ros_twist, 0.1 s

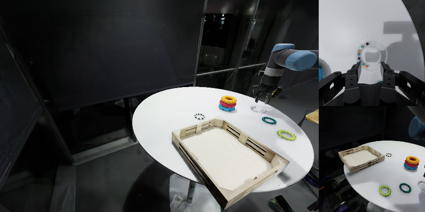R 577 -303 76, 0 0 -100, -82 -58 0, 38. Camera 292 558 430, 76 -43 -49, -50 -87 -2

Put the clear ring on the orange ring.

twist: {linear: {x: 0.000, y: 0.000, z: 0.000}, angular: {x: 0.00, y: 0.00, z: 0.00}}
gripper: {position: 0.038}
